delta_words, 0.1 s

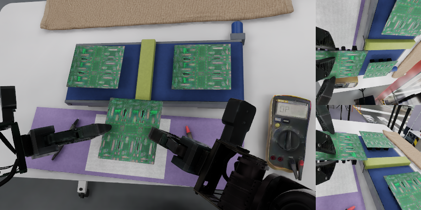R -109 626 174, -64 56 52, 61 78 -9, 14. L -229 627 188, 76 56 33, 61 -79 -8, 15. Camera 752, -16 92 35, 99 17 0

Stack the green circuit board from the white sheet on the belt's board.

R right 1 up 1 tipaway 0 close 14 L right 0 tipaway 0 close 15
